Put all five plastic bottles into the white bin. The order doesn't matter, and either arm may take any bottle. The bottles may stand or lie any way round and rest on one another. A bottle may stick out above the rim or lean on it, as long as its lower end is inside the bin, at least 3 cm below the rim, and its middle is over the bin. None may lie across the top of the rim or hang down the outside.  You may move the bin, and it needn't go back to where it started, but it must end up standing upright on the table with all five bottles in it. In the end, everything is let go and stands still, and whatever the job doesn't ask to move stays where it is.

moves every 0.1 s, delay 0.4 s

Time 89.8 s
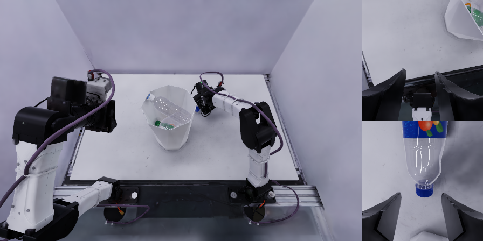C559 R526699395506583555559541431063 L438626328513575565598501480047

R494534498
R494534498
R494533499498499498500
R495532498497499497500
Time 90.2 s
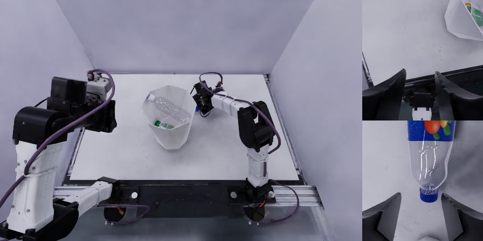C559 R525701396506583556559542431063 L438626328513575565598501480047

R496530496497499497500
R496528496497499497500
R496526496498499497500
R496526496498499498500
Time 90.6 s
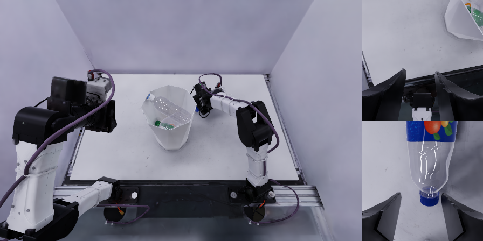C559 R525703397506582556558543431063 L438626328513575565598501480047

R497524495497499498500
R498517496
R499506500
R500505499
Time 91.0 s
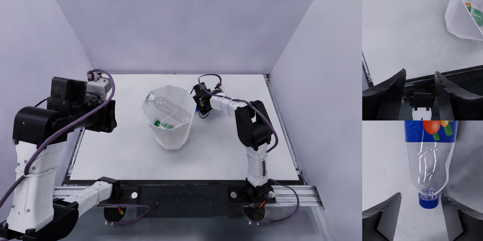C559 R525705397506583556559542431063 L438626328513575565598501480047

R501505498
R501505498
R501505498
R501505498
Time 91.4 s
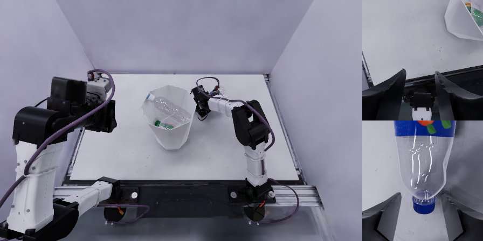C559 R524709397507583555560541431063 L438626328513575565598501480047

R501505498498500499460
R501505497498500499460
R501503498499500500460
R500498498500500500471
R500498498500500500471
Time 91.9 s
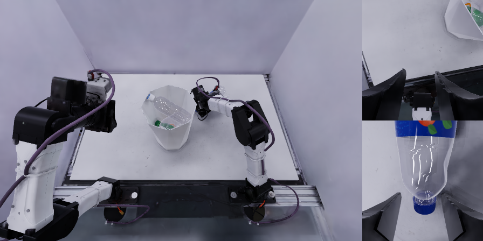C559 R524709397507583555560541431057 L438626328513575565598501480047

R500498499500500500471
R499479495498498505490
R498460493497496510490
R497438487494494518490
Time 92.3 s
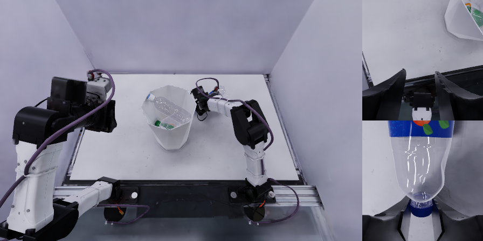C559 R524710396508583555560540431029 L438626328513575565598501480047

R494416483494492525490
R494421490497494522490
R493436497501496517490
R491456501503497510490
R493471501502498507490
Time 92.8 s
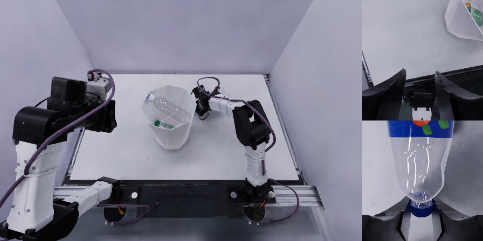C559 R524707393501587549559539430029 L438626328513575565598501480047

R494473503504498506490
R495471507505499506490
R495471508506499505490
R497473508506500504490
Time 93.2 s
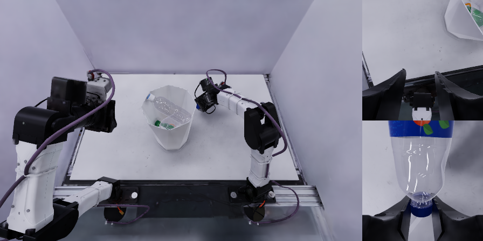C559 R524696390490589545556543429029 L438626328513575565598501480047

R499480506505500502490
R501490503
R502501502
R503507501
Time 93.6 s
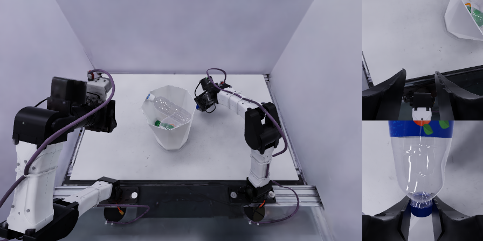C559 R522693390486588545556545430029 L438626328513575565598501480047

R502507500
R502507500
R501507500
R501507500
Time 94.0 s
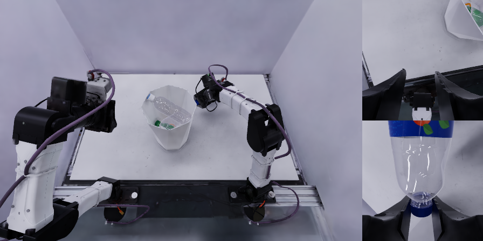C559 R521687391484586549555549432029 L438626328513575565598501480047

R501507500
R501506500
R501506500
R501506500
R501506500
R501506500
R501505500
R501503500
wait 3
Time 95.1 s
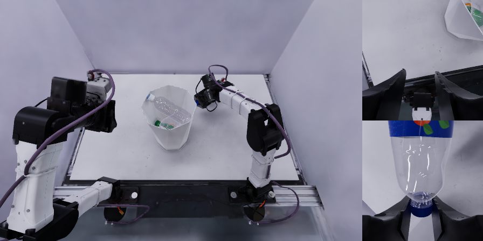C559 R522688392484586548555548432029 L438626328513575565598501480047

R501481495499499506490
R501462491497497511490
R500440485496496518490
R498418481496494523490
R493423482499494520490
R491418477499493521490
R490420471497492523490
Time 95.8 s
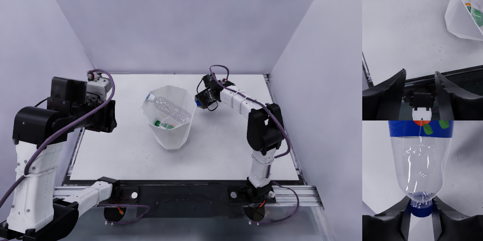C559 R523688391482587545553547430029 L438626328513575565598501480047

R490417466495492526490
R493432471496494521490
R492427468496494522490
R488423463496492524490
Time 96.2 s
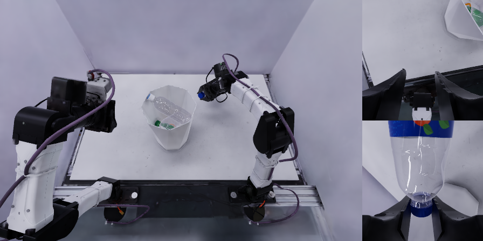C559 R524670390468584544547554430029 L438626328513575565598501480047

R489436468496493520490
R489429465497493522490
R487423460496492524490
R488434464497493520490
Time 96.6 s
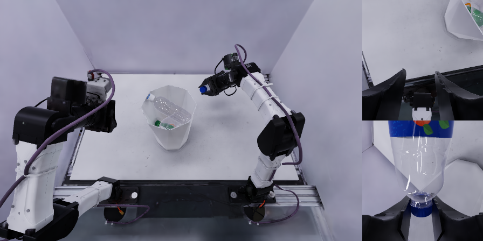C559 R524654385452579539540559430029 L438626328513575565598501480047

R487426460497493522490
R485423454495492524490
R487435460495493520490
R487429456495492522490
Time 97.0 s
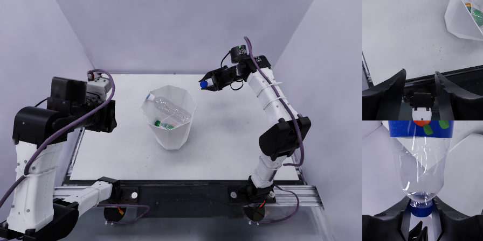C559 R522640381439571534533562429029 L438626328513575565598501480047

R485426452493491523490
R487437458494492520490
R485432454494491522490
R483433450490489523490
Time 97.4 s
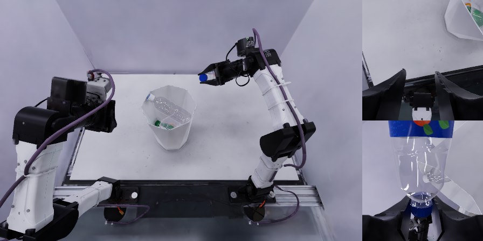C559 R519625375428562530526565428029 L438626328513575565598501480047

R485443456491490519490
R483434450491488521490
R481441449486486521490
R479442447482483522490
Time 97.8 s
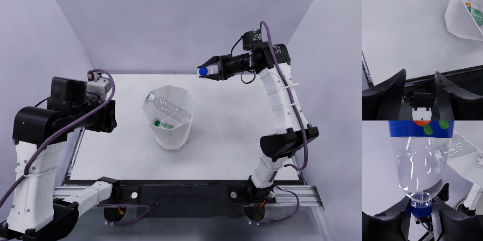C559 R517610368418551526518565426029 L438626328513575565598501480047

R480456452477482520490
R482471459473482516490
R484491469469483511490
R486502474468484508490
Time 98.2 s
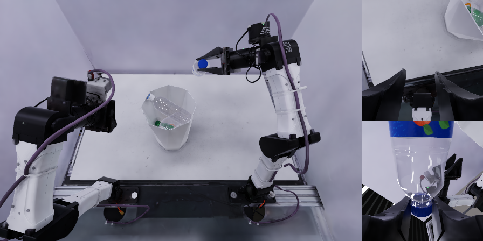C559 R513594359410538519511565425029 L438626328513575565598501480047

R488511478468485506490
R490518481468485505490
R492523485469487504490
R493528489468489503490
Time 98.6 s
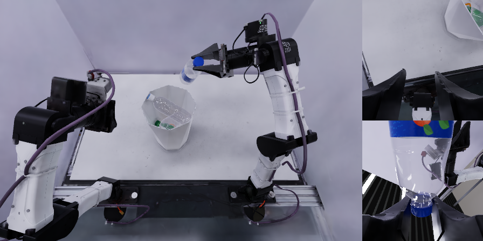C559 R509587351404529503513551415029 L438626328513575565598501480047

R495531492469490503490
R496527492472491505490
R498525493475493505490
R499533496473494503490
